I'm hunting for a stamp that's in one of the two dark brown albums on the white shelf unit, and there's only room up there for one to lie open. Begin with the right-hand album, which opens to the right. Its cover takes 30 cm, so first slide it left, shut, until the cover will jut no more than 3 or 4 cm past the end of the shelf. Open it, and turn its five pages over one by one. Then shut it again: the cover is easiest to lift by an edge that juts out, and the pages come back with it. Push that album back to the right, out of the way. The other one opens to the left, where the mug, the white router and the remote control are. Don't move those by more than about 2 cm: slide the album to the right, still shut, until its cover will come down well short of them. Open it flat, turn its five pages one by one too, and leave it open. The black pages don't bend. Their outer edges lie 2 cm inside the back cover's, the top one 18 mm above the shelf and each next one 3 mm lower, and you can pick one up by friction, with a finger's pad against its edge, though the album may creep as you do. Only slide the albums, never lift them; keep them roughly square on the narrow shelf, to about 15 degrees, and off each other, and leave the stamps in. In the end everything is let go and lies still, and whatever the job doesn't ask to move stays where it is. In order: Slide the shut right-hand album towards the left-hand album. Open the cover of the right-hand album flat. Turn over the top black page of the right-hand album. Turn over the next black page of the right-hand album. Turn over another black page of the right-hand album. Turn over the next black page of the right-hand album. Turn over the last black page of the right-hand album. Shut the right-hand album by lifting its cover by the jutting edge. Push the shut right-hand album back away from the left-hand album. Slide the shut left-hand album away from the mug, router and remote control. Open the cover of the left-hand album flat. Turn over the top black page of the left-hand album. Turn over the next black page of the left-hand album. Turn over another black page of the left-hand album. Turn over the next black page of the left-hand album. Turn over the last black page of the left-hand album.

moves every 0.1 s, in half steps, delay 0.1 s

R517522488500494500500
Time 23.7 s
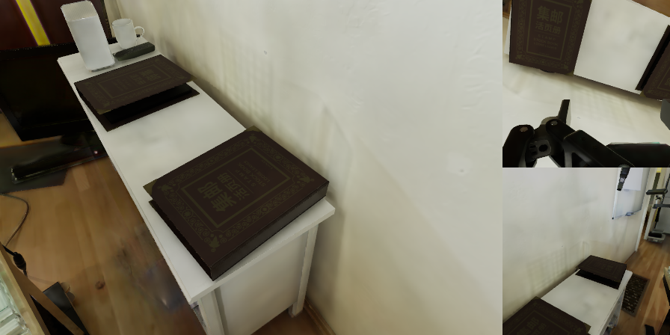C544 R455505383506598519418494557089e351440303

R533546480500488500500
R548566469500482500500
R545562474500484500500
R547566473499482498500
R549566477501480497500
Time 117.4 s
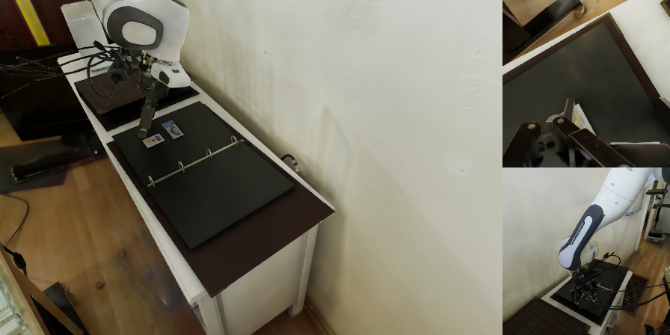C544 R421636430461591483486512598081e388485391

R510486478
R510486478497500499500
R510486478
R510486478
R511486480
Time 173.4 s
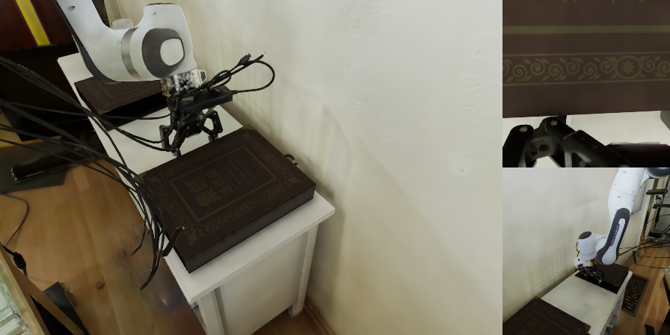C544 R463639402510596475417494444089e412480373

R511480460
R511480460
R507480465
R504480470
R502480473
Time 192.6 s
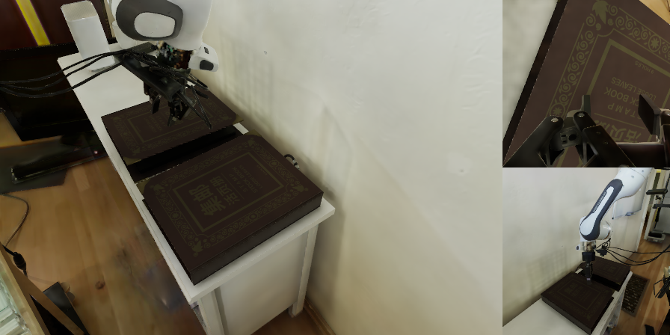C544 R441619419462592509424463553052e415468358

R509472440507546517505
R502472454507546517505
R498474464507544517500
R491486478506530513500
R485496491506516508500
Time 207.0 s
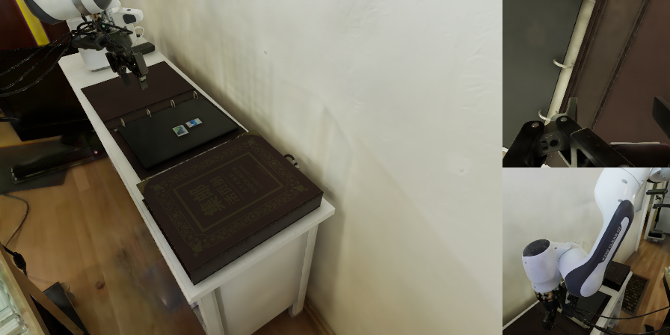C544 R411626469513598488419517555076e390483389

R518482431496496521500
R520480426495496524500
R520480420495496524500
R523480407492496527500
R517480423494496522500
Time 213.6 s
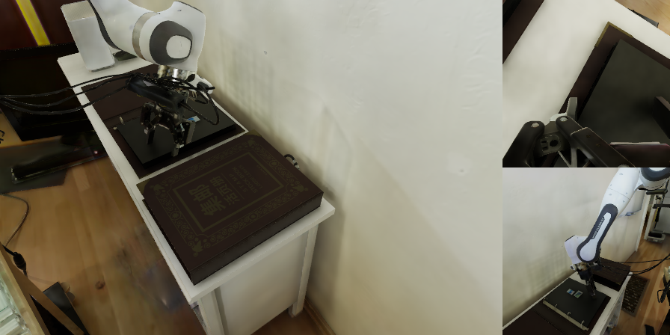C544 R437639412468589468411484544077e421486369

R467442510503496501500
R465440510
R463436511504496500500
R462434512504494500500
R462428512504494500500
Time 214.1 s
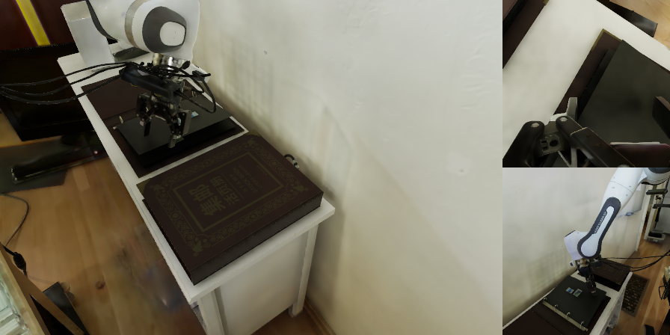C544 R435632413470590469410485542077e418480367

R460426513506494498500
R459422515506492498500
R457420516506492498500
R453418522507490497500
R450418526507490497500
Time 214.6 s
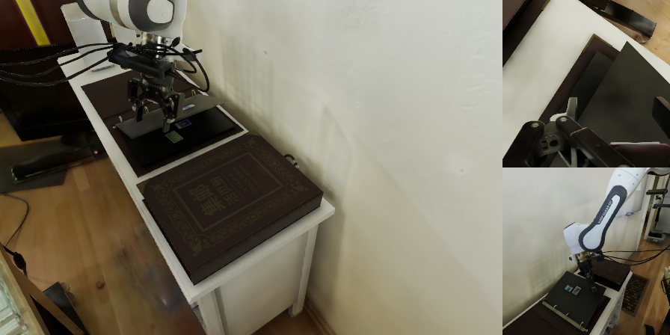C544 R433622416474592470408486537077e414472365

R446418532507488497500
R441420536508486494500
R437422542509484496500
R434426548509484496500
R435440545507486497500
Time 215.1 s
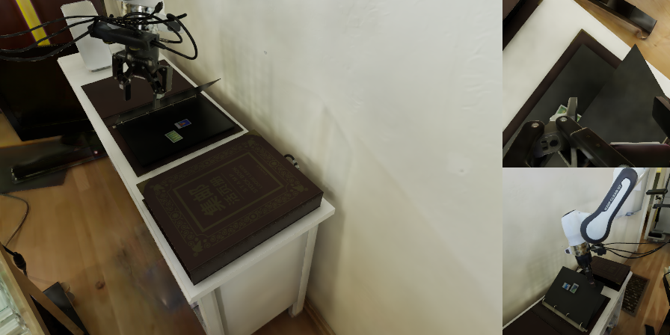C544 R428609422481594473405489530077e406463363

R439458539506488499500
R445472530504490500500
R460480517503494501500
R473482509503496501500
R482482508
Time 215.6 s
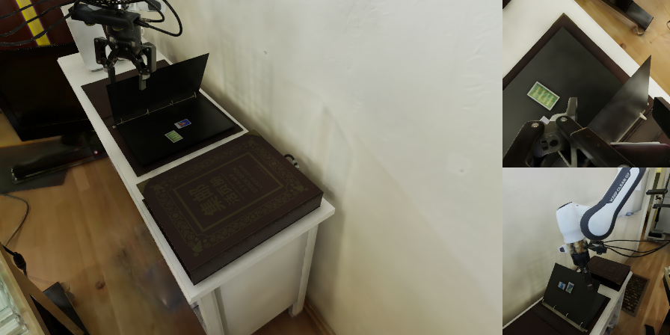C544 R420603431484596475403489521076e401460363

R486482508503498501500
R485480511
R484480513504498500500
R486482513
R488482507
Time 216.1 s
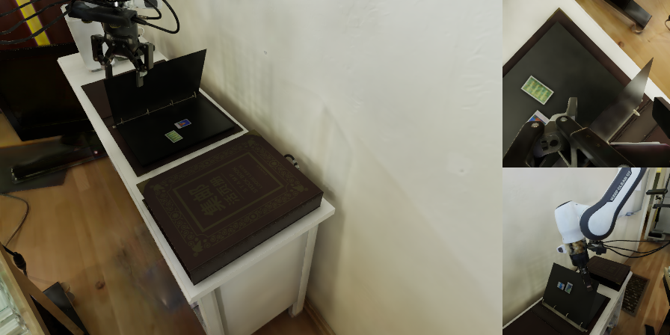C544 R418602433484596476403489519076e400460363

R492484501
R493484499
R495486498
R495486498
R496486495
R496490495
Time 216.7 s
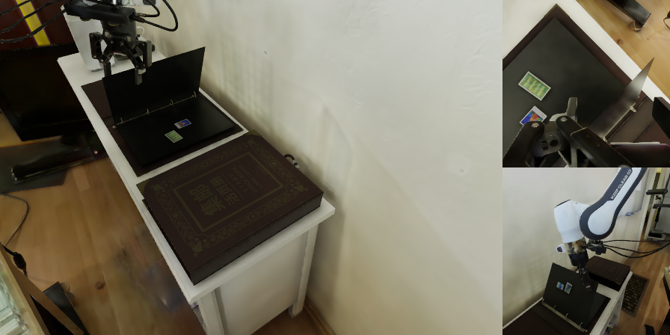C544 R417601434484596477403489519076e400459363

R496494491
R498498490
R499500492
R500502496
hold
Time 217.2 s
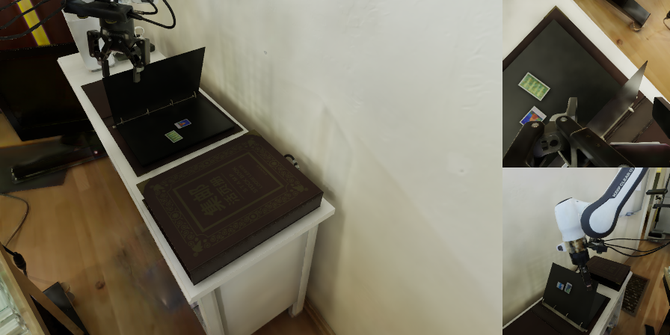C544 R417600434485596478402489519076e399458363

hold
hold
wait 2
R488492527495510489500
R475486552492522477500
R476486551492520477500
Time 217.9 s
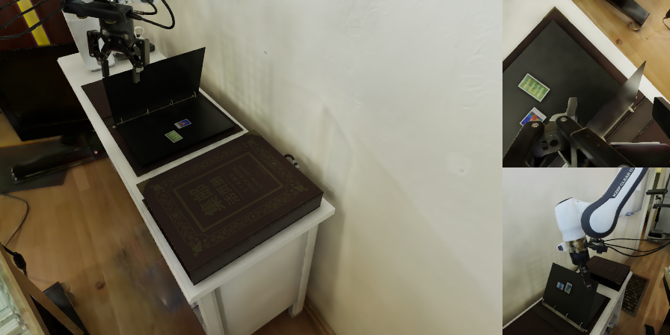C544 R416600434485596478403490522076e399458363

R473484564489524470500
R479486568487528464500
R483490577485534459500
R482496586484538457500
R485508591484538457500
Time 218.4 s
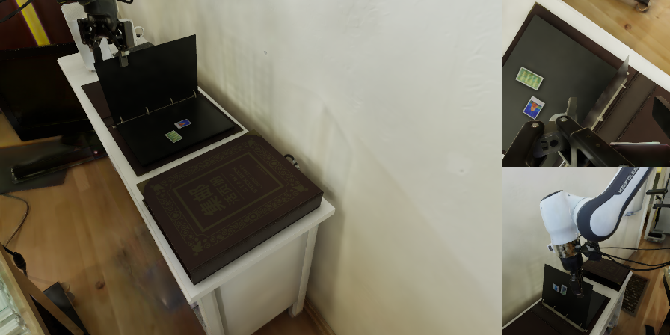C544 R408595446497597475408507538076e392459369

R488518594484540457500
R493528595483540455500
R495532596483540455500
R491544595489532459500
R484552596496524465500
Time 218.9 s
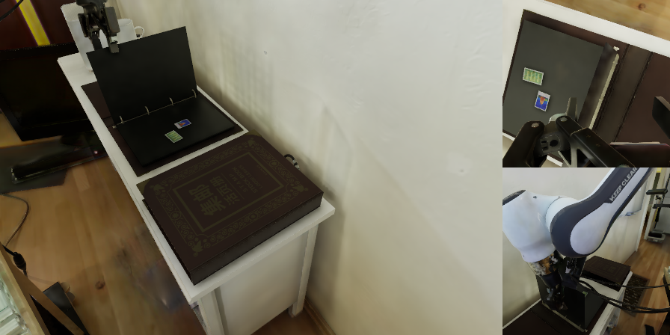C544 R401595461511594467423529557076e385468382

R491550580497516473500
R491560569501508478500
R491568565505502481500
R488578564507500482500
R491568554506498484500
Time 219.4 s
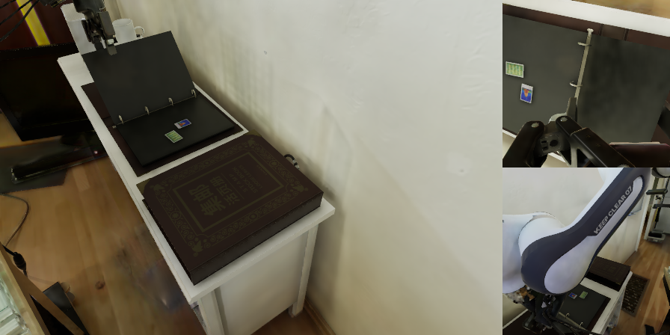C544 R395603474517593467430535563076e380481392

R490576552509498485500
R489582555512498486500
R487592556512496486500
R492578547510498487500
R494584542510498487500
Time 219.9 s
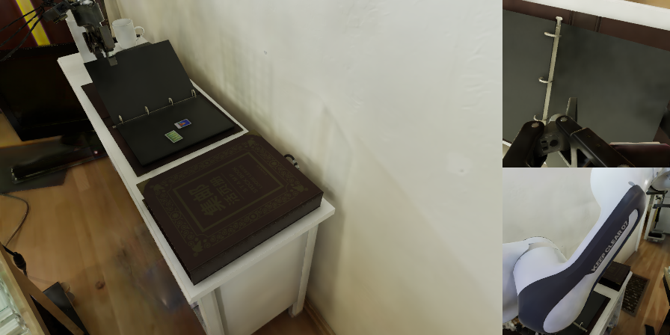C544 R390615481520594472430533563076e377490396

R496590541512498488500
R499586538511496489500
R501596532508498488500
R505604526503498488500
R508596523503498488500
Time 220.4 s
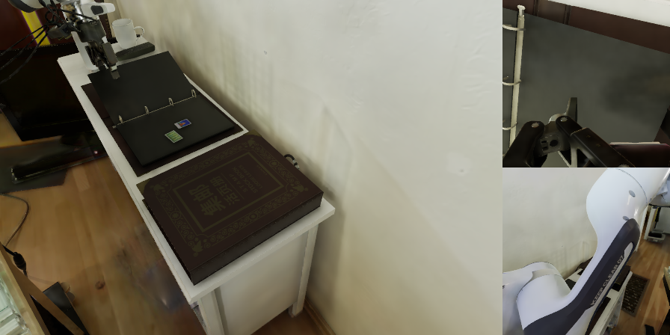C544 R386628486520595477429530564076e375500400

R509584522501500487500
R504560529501500487500
R499540538501500487500
R493508540499500487500
R489484540499500487500
